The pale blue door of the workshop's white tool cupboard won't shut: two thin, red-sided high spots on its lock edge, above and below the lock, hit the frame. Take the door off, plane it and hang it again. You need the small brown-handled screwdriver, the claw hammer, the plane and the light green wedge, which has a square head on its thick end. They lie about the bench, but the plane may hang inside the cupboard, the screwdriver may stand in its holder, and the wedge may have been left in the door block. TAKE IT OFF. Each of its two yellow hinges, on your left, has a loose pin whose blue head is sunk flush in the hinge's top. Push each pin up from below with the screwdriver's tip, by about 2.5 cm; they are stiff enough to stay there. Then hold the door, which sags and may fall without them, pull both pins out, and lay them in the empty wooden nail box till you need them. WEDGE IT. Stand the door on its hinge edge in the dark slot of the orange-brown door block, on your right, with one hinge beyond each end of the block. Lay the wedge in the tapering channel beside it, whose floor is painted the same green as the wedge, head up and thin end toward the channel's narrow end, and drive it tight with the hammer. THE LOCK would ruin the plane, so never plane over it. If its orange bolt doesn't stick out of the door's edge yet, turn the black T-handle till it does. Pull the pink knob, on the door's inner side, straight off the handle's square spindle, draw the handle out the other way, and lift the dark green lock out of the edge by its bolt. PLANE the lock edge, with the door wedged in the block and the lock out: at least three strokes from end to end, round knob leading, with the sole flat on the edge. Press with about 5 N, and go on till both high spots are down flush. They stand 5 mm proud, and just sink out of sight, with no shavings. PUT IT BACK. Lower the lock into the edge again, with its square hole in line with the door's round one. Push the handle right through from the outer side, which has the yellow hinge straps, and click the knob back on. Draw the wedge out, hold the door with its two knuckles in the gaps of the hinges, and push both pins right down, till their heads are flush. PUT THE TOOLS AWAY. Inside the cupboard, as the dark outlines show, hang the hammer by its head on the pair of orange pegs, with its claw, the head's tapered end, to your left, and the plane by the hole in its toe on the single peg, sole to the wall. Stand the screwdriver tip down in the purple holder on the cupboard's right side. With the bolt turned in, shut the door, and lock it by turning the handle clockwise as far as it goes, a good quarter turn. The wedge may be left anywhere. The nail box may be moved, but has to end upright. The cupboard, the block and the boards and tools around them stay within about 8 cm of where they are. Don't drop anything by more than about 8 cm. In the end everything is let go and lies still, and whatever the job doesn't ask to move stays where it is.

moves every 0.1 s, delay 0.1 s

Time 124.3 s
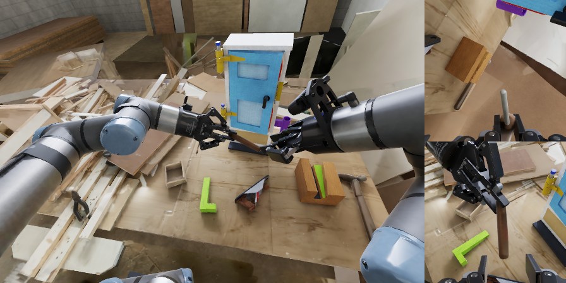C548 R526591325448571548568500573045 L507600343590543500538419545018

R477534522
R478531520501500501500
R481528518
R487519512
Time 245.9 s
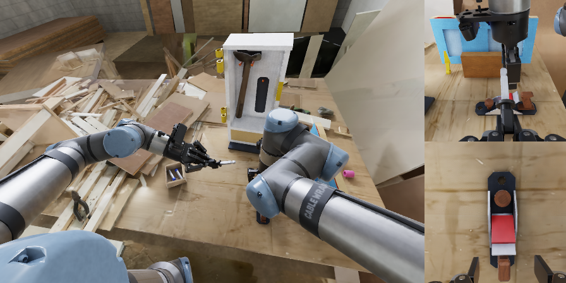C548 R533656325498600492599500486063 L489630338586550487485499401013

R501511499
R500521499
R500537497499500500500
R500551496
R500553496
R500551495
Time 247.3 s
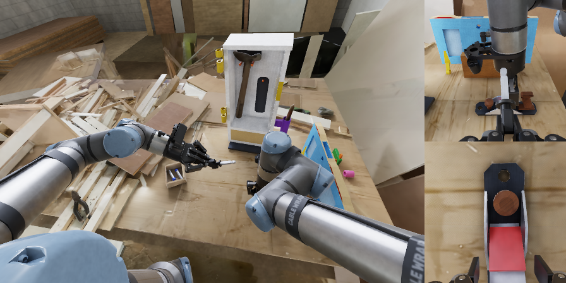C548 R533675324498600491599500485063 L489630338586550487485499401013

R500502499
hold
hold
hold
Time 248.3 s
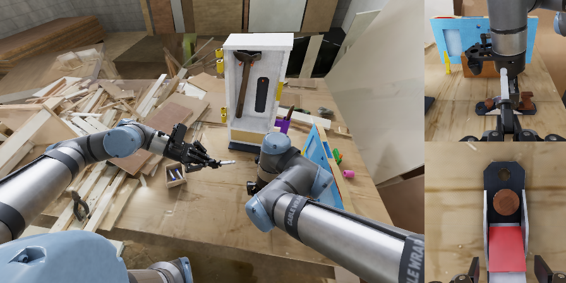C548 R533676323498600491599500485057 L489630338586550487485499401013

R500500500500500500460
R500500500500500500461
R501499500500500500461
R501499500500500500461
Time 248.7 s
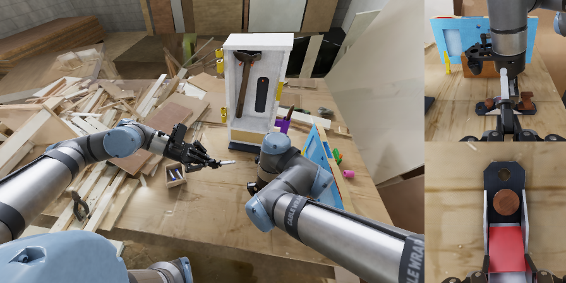C548 R533676323498600491599500485040 L489630338586550487485499401013

R501487499
R502476499
R503453498
R503433498
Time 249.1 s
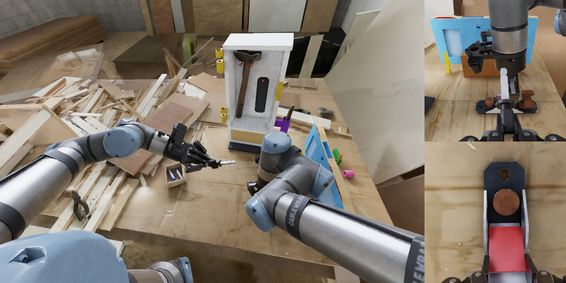C548 R533673323499600491599500486040 L489630338586550487485499401013

R505418497
R505409496
R506405495
R506403495
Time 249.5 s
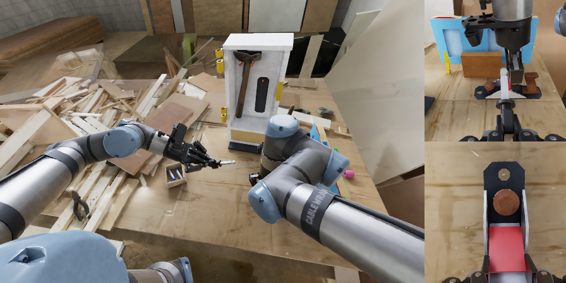C548 R534656322499600491599500486040 L489630338586550487485499401013

R507402494
R508401494
R514403489
R519405484
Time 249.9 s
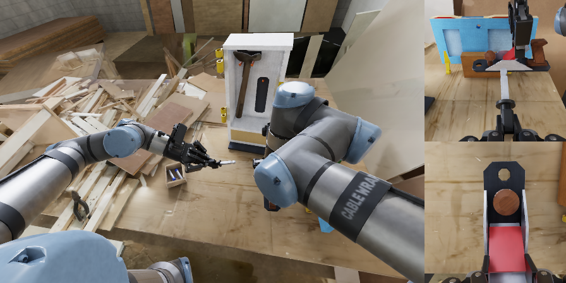C548 R536633321499600491599500486040 L489630338586550487485499401013

R532418473 L511500499
R543430463 L522500497
R554453452 L542500493
R562471445 L560500490
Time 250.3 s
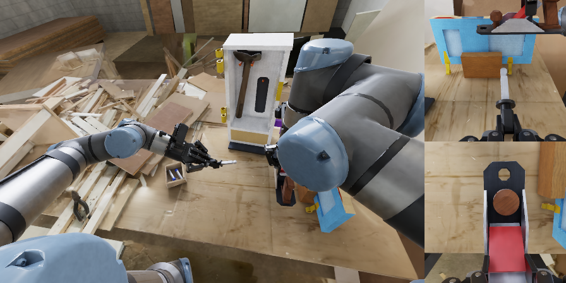C548 R542613315499600491599500486040 L491630338586550487485499401013

R567490441 L573499487
R570504438 L581498486
R571512437 L586498484
R572517437 L588498484
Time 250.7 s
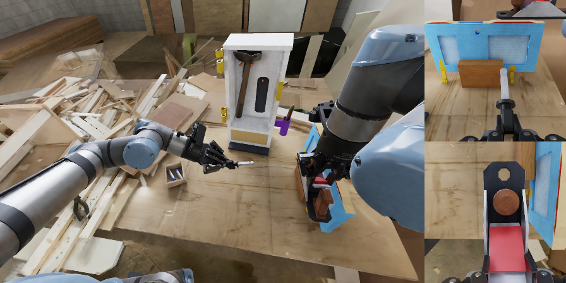C548 R558608302498600491599500486040 L507630336585550487485500401013

R563517444 L578498485
R554515452 L568498486
R538511466 L547498489
R524507479 L530499492
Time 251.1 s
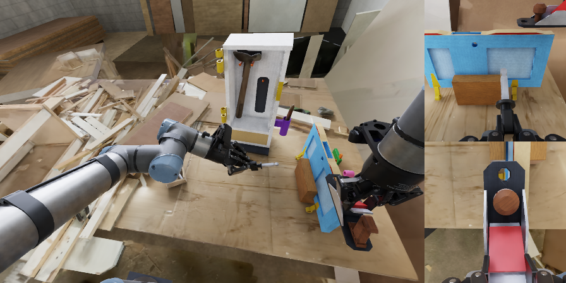C548 R573612288498600491599500486040 L526630334585550487485500401013

R513504489 L517499495
R506502495 L509500497
R503501498 L504500498
L502500499
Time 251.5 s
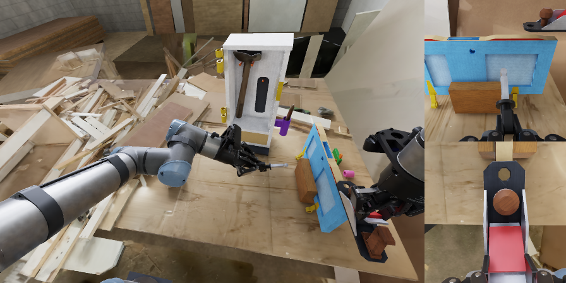C548 R578613284498600491599500486040 L531630332586550487485500401013

hold
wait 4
R499505500
R499510500499500499490
R499516499
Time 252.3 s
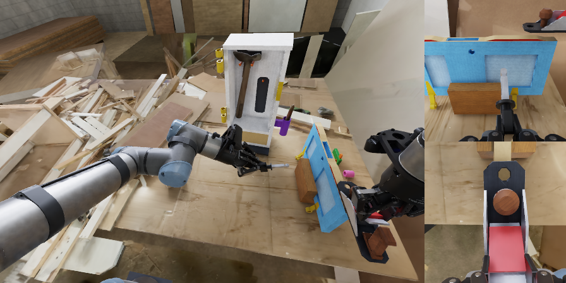C548 R578614284498600491599500485040 L532630332586550487485499401013

R499519499
R501516509
R503511519499499500490
R506507537
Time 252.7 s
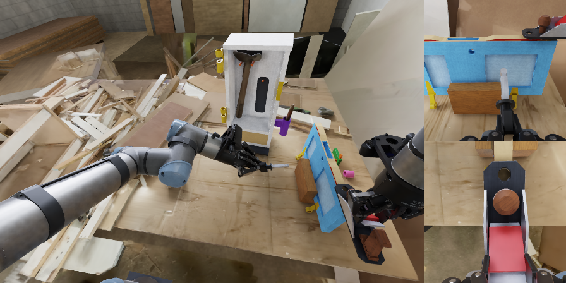C548 R578617284499600490599499486040 L531630332586550487485499401013

R508504553498499500490
R510502565
R511501573
R512501577498500500490
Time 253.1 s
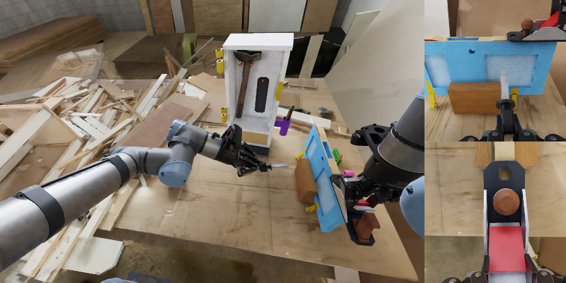C548 R580619295499599489599499486040 L531630332586550487485499401013

R513501579
R513501579
R513501580
R513501580
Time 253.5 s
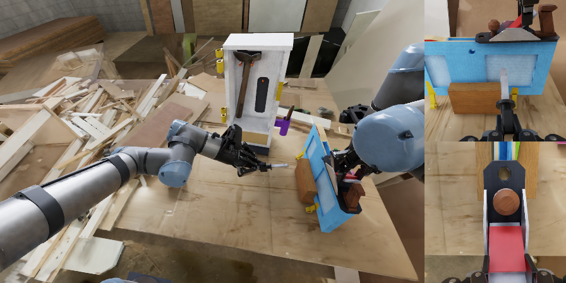C548 R582619314499599488599499486040 L531630332586550487485499401013

R513500580502500500490
R513500580503500500490
R513500580504500500490
R513500580503500500490
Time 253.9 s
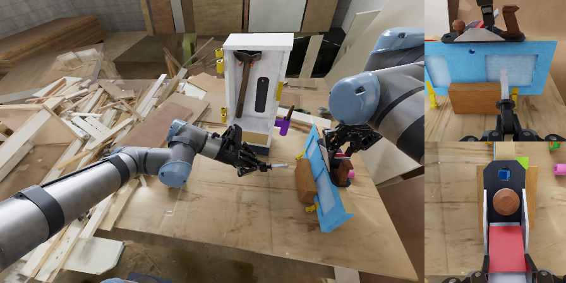C548 R585619333499599489599499486040 L531630332586550487485499401013

R513501580
R513501580
R513502580
R513502580501500499490
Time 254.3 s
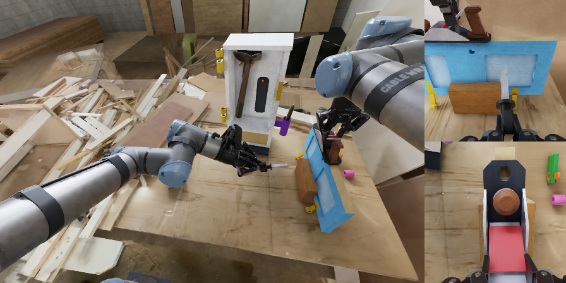C548 R588619352499600491599499486040 L531630332586550487485499401013

R513502580
R512502570502500499490
R510501561
R507501542
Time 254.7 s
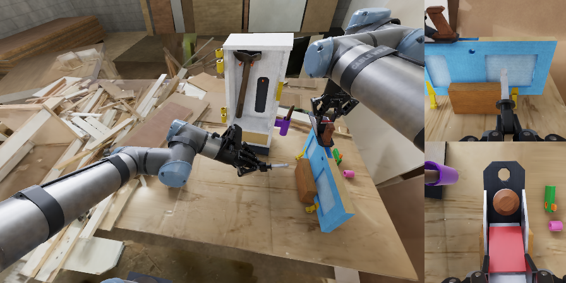C548 R591619370500600492599499486040 L531630332586550487485499401013

R504501527
R501493505
R498485487499500500490
R495484471
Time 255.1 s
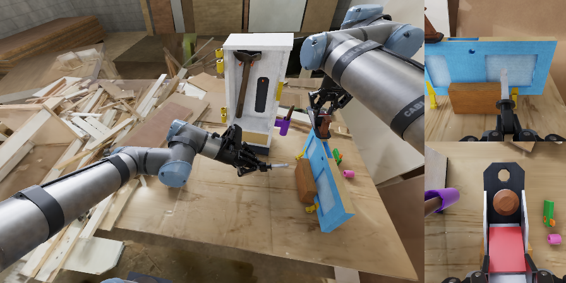C548 R592619378500600493599499486040 L531630332586550487485499401013

R493483458
R493488464
R495493473
R497496484
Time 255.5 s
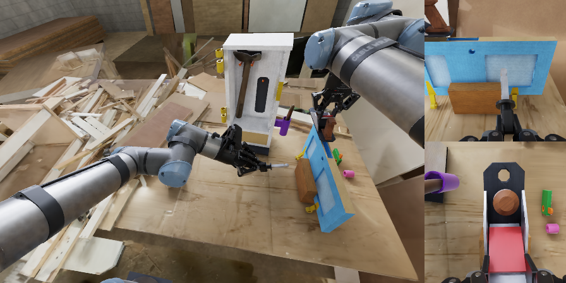C548 R591615370500600492599499486040 L531630332586550487485499401013

R498498492
R498498496
R498499498
R498499499
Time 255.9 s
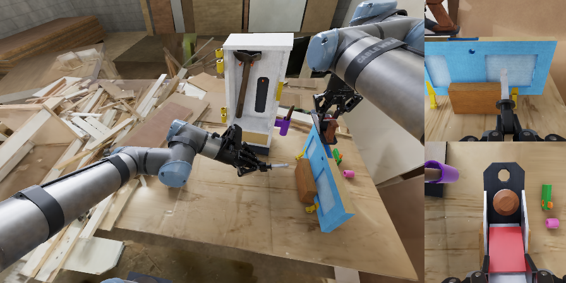C548 R591615368500600492599499486040 L531630332586550487485499401013

hold
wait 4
R498500484
R496500467
R491501435
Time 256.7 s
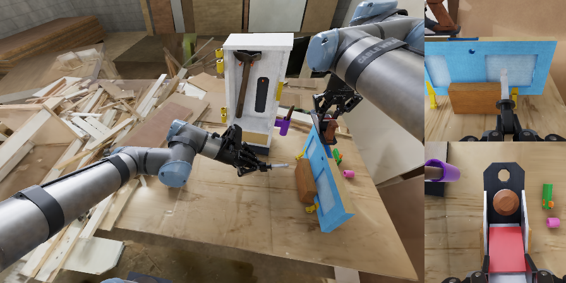C548 R590614366500600492599499486040 L531630332586550487485499401013

R486502407
R483502386
R481503373
R480504366
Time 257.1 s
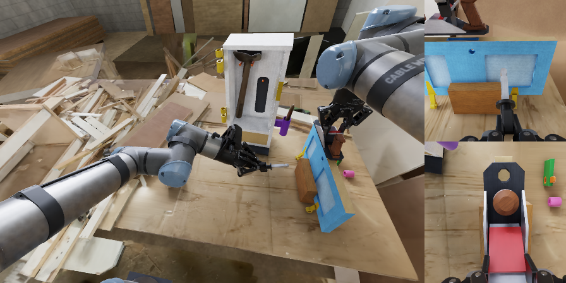C548 R587614347500600492599499486040 L531630332586550487485499401013

R480505363
R480506361
R480506361
R483506378
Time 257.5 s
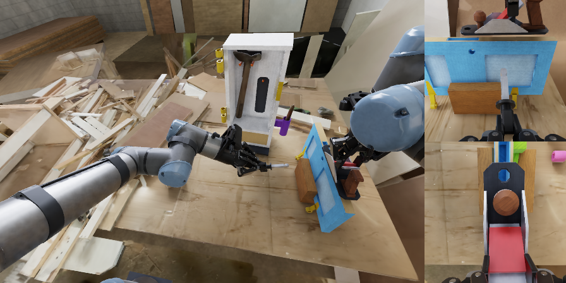C548 R582614315500600492599499486040 L531630332586550487485499401013

R486506394
R491511427
R495516453498500500490
R499514484
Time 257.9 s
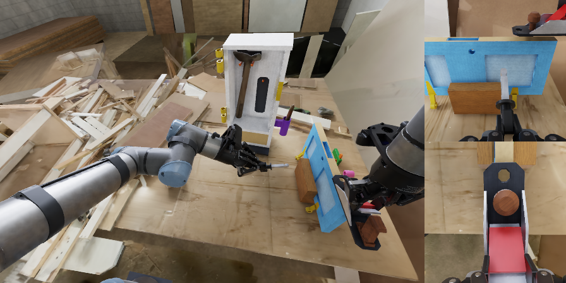C548 R578615289500600492599499486040 L531630332586550487485499401013

R502511506
R506507531498500501490
R509505551
R511502565498501501490
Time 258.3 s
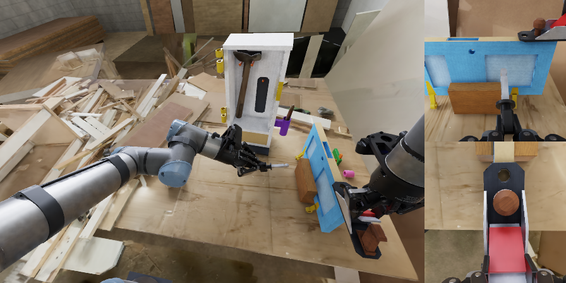C548 R579618288500600491599499486040 L531630332586550487485499401013

R512502573
R513502577
R513502578498500500490
R514502579
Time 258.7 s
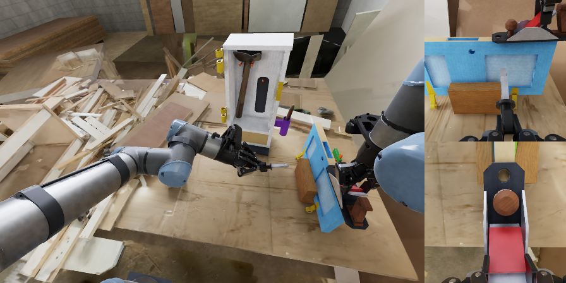C548 R581618304499599489599499486040 L531630332586550487485499401013

R514502580
R514502580500500500490
R514502580502500499490
R514501580503500499490
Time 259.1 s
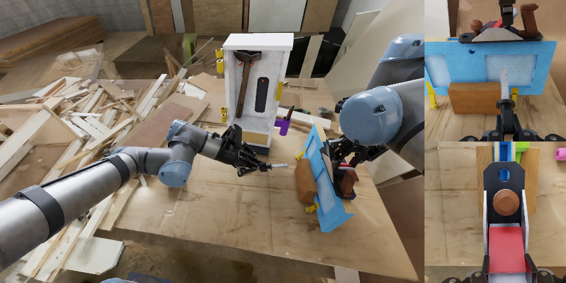C548 R583619323499599488599499486040 L531630332586550487485499401013

R514501580504500499490
R514501580503500499490
R514502580
R514502580
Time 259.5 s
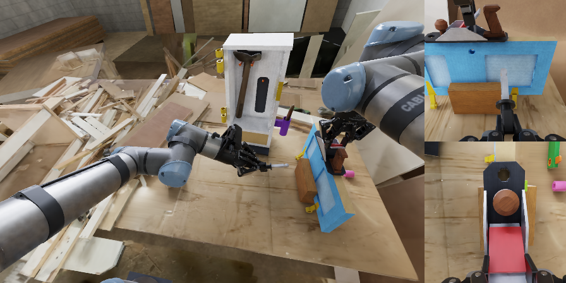C548 R586619342500600491599499486040 L531630332586550487485499401013

R515503580
R515503580
R515503580501500500490
R513503570
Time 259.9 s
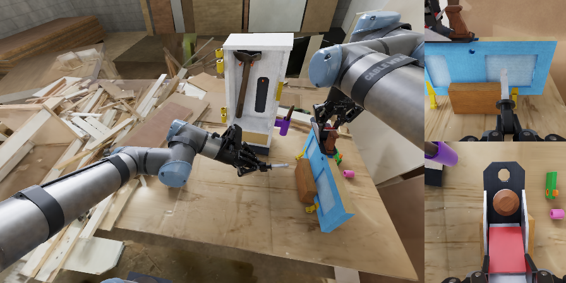C548 R589619362500600492599499486040 L531630332586550487485499401013

R511502560
R508502542
R506502526
R503494505
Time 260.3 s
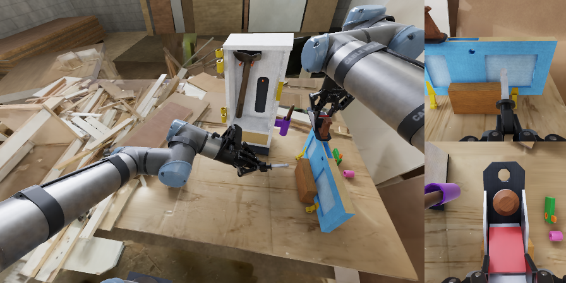C548 R591619377500600493599499486040 L531630332586550487485499401013

R500485488
R497484471
R495484458
R495489464
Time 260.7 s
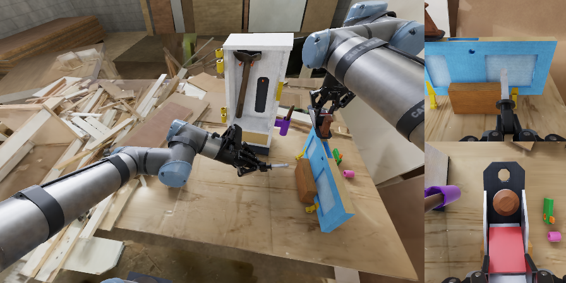C548 R591616376500600493599499486040 L531630332586550487485499401013

R496494473
R498497484
R499499492
R500500496
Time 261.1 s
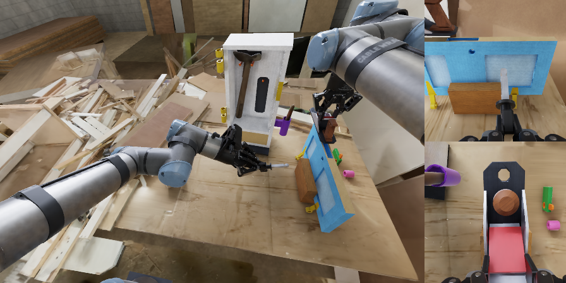C548 R590614368500600493599499486040 L531630332586550487485499401013

R500500498
hold
hold
hold
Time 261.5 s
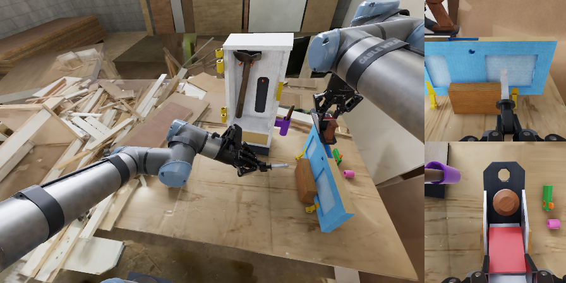C548 R590614367500600493599499486040 L531630332586550487485499401013

hold
R498500484
R495501467
R490501435499500500490
R486502407
R482503386
R480503373
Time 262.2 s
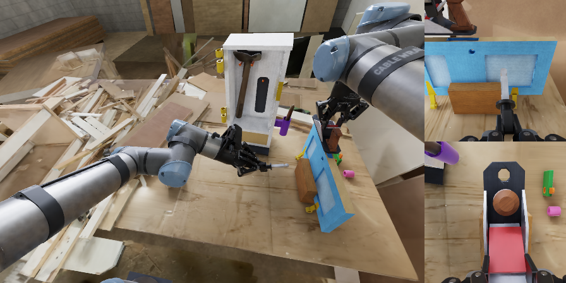C548 R588614354500600493599499486040 L531630332586550487485499401013

R479504366
R479505363
R480506362499500500490
R480506361
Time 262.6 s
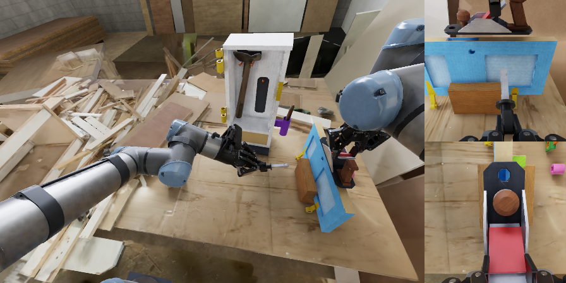C548 R583614323500600492599499486040 L531630332586550487485499401013

R483506378
R485506394
R490511427498500501490
R494516454497500501490
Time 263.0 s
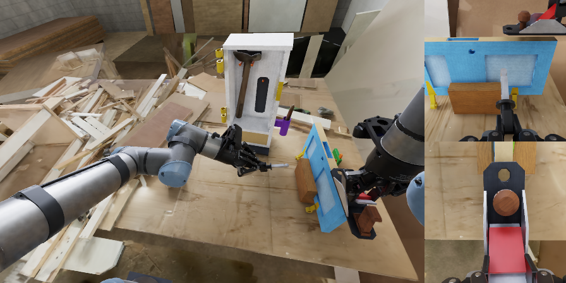C548 R579615293500600492599499486040 L531630332586550487485499401013

R499515484497500501490
R502511507497500500490
R505507531
R508504551498500500490
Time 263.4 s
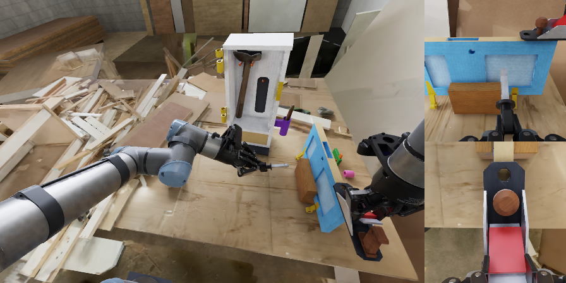C548 R578618286499599490599499486040 L531630332586550487485499401013

R510502565
R512501573498500500490
R513502577
R513502579
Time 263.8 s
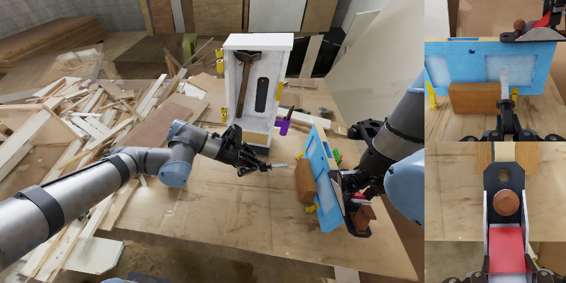C548 R580619300499599488599499486040 L531630332586550487485499401013

R514502580
R514502580499500501490
R514501580500500500490
R514501580502500500490
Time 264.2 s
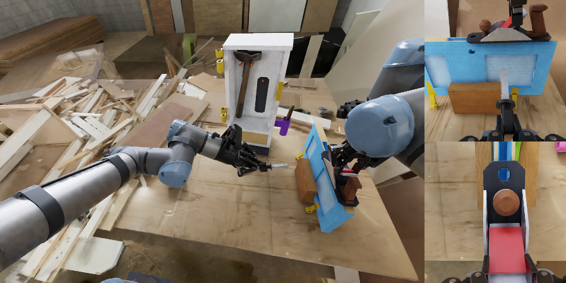C548 R583619319499599488599499486040 L531630332586550487485499401013

R513501581
R513500581503500500490
R513501581
R514501580
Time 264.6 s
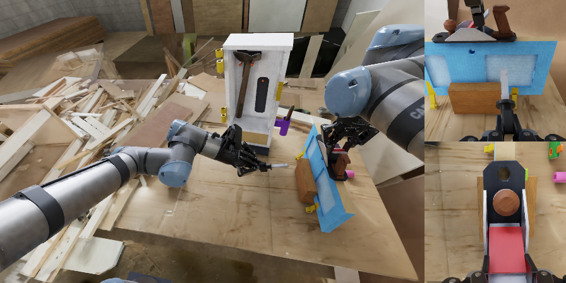C548 R586619338499599489599499486040 L531630332586550487485499401013

R514502580
R514503580
R514503580501500499490
R514503580
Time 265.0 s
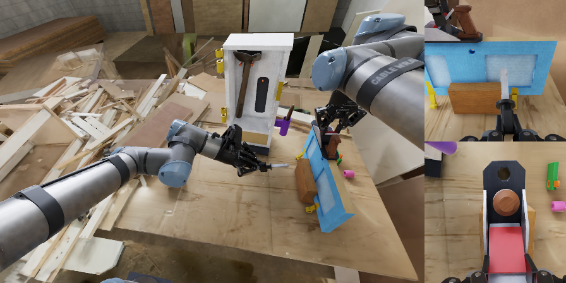C548 R589619357499600491599500486040 L531630332586550487485499401013

R512503570
R511502561501500500490
R508502542
R505502527
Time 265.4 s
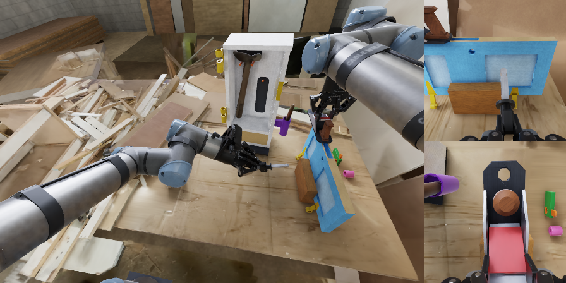C548 R591619374500600492599499486040 L531630332586550487485499401013

R502493505
R499485488499500500490
R496484471
R494484459
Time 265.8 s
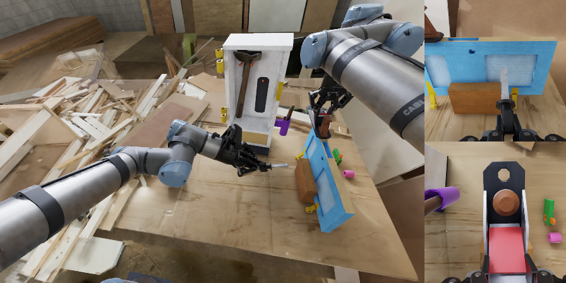C548 R592618377500600492599499486040 L531630332586550487485499401013

R494489464
R496494473
R497497484
R498498492
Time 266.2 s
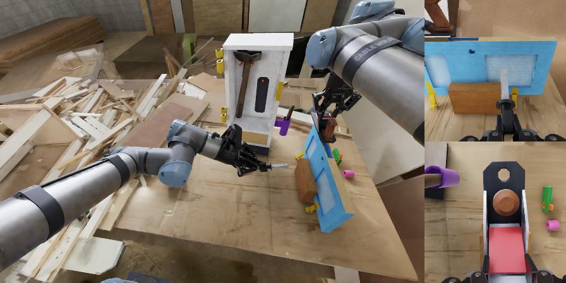C548 R591615369500600491599499486040 L531630332586550487485499401013

R499499497
hold
hold
hold
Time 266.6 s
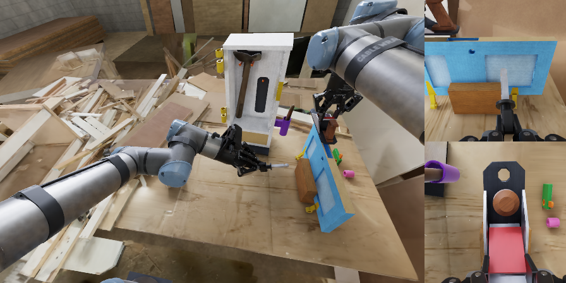C548 R590614368500600491599499486040 L531630332586550487485499401013

hold
R497501483
R495501467
R490502434
R486502407
R482503386
R481503373
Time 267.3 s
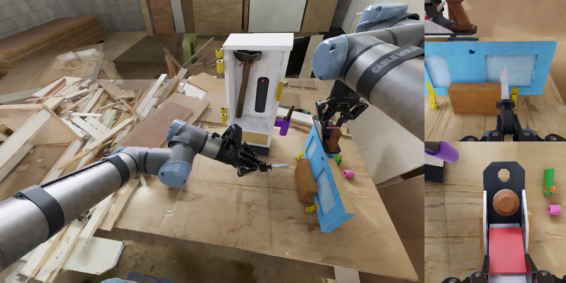C548 R588614354500600491599499486040 L531630332586550487485499401013

R480504366
R480505363
R480506362
R480506361499500500490
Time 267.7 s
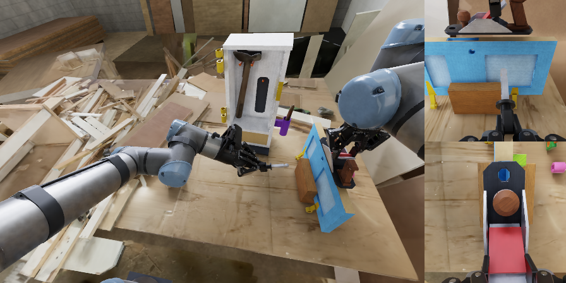C548 R583614323500600491599499486040 L531630332586550487485499401013

R483506378
R485506395
R491512427498501500490
R495517454497501501490
